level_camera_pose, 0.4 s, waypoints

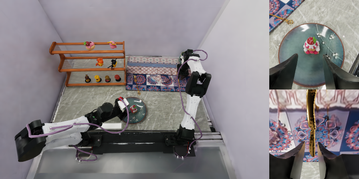R 397 815 614, 1 98 20, 100 0 -9, 29. L -32 736 301, 77 34 54, 56 4 -83, 54. Camera 859, 2 86 52, 100 -2 0
R599704403501598520600500491029 L492684325577534554556504417054

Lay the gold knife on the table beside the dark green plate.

R600711405502597524600500490028
